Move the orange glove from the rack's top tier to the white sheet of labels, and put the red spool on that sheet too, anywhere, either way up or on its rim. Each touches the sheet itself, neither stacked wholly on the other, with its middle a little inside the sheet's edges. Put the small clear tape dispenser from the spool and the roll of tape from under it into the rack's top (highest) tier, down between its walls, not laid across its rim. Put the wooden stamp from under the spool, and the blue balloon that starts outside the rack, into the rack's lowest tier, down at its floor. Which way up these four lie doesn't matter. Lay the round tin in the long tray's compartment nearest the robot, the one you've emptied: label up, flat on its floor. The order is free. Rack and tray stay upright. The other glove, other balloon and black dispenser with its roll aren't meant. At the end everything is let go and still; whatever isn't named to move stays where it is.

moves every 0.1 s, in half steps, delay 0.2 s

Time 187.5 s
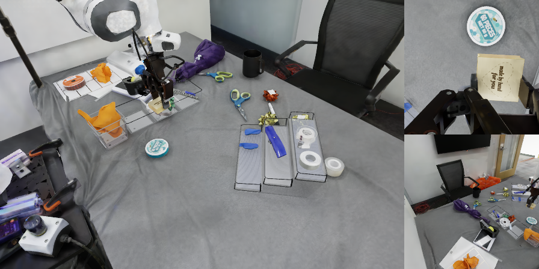C542 R464620416503600494436506577050e382484370

R590526467504536504490
R588526469504536506490
R588528469504536506490
R588530469504536506490
R588532469504536506490
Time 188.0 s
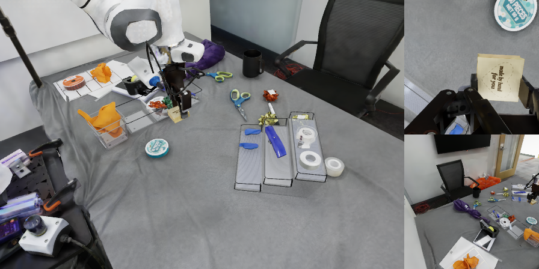C542 R480622406503600495453506588050e390489368

R588534469504536506490
R588536471506536506490
R588536471506536508490
R588538471506538508490
R590540469506538508490
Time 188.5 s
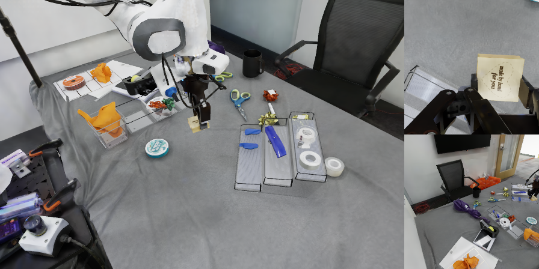C542 R495625396503600496471505596050e398496366

R590542471506536506490
R590544471506536506490
R590546469506536506490
R588546469506536506490
R586548471506536506490
